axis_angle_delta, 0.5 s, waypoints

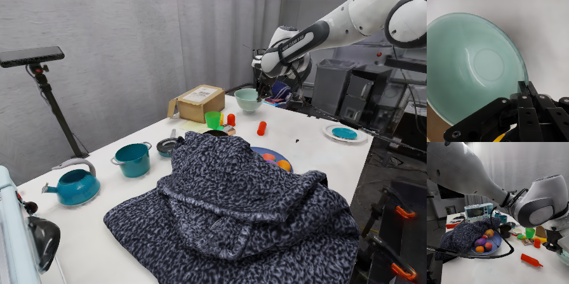R 782 -316 113, 35 -15 -93, -85 36 -38, 4. Camera 297 569 500, 57 -62 -54, -75 -66 -4

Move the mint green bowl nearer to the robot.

position: -14.7 8.3 3.4; rotation: 0.08 0.06 -0.99 9.4; gripper: 0.0
